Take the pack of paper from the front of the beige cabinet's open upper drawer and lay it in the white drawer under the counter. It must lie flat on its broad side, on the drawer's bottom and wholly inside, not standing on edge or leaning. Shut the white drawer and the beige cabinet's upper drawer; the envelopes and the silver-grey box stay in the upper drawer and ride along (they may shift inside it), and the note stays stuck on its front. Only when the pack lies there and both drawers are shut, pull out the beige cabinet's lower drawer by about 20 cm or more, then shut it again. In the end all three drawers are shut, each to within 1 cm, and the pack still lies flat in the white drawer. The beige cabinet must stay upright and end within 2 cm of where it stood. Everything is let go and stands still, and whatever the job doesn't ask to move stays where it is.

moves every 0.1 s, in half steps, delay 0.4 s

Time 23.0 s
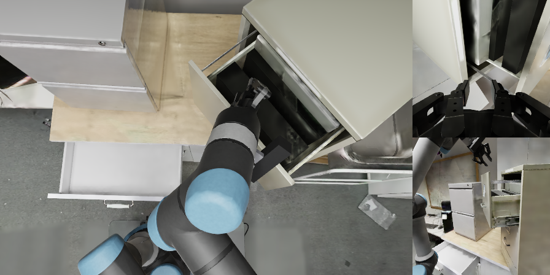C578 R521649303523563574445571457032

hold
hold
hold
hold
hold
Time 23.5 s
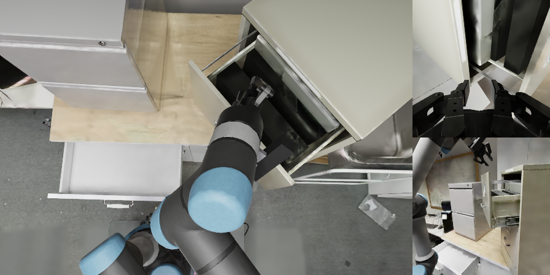C578 R522648304524563574445572457032

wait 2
R508506503500498504540
R519512507497498508540
R529518511497498512540
R526516511497498512540
R530520512496498514537
R532522513495498516523
R535524515495498516510
R530520512496498514506
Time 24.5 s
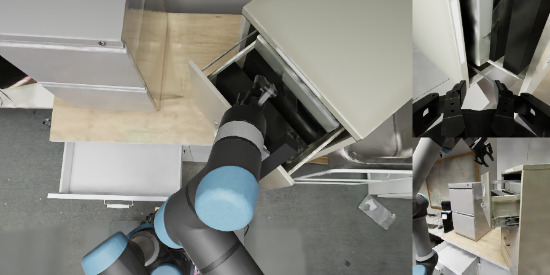C578 R523650304521564574443570456048

R530522512495498516500
R532524513495498516500
R534528514494498517500
R528524512496498514500
R528526512493498515500
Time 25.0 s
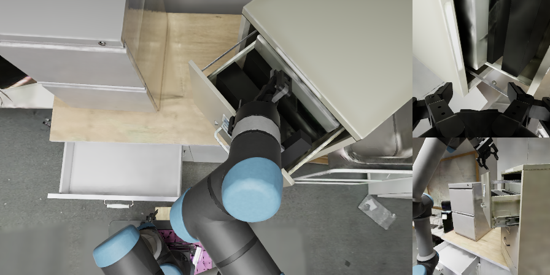C578 R527653306516567573439564454078

R526530511492500516500
R528534512491500518500
R523528509493500515500
R523532509492500516500
R521536508492498516500
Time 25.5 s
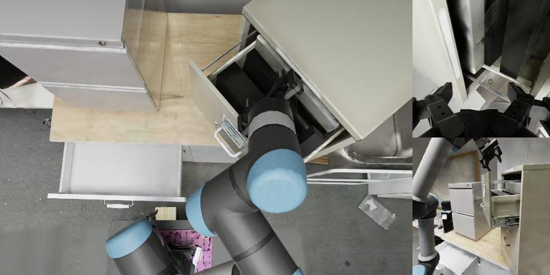C578 R531656308510570571434558452078

R521540508491498518500
R517534506492500514500
R516536505491500515500
R513538506489500514500
R511544505488500516500
